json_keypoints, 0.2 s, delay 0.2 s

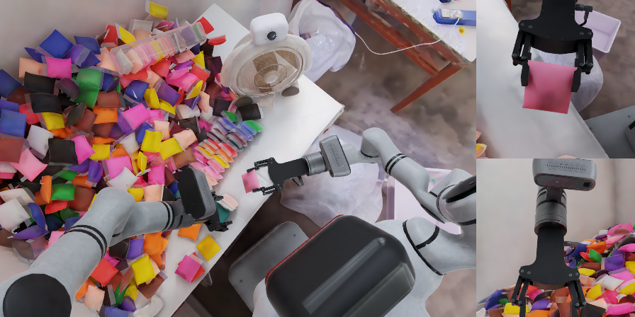R 260 -76 130, 38 92 -4, 92 -38 1, 48. L 250 41 125, -23 -48 -85, -95 30 8, 63. Camera 180 42 849, 21 -16 -97, -61 -79 0
{"right": {"points": [214.7, -186.5, 134.3, 228.7, -62.7, 129.6, 291.9, -88.6, 130.1]}, "left": {"points": [276.8, 98.5, 226.3, 210.2, 53.2, 128.1, 289.3, 28.5, 121.1]}}

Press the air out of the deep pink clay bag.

{"right": {"points": [214.7, -186.6, 134.2, 238.1, -66.6, 129.6, 282.6, -84.9, 129.9]}, "left": {"points": [258.6, 140.2, 225.6, 192.8, 100.0, 124.6, 273.5, 79.7, 114.9]}}
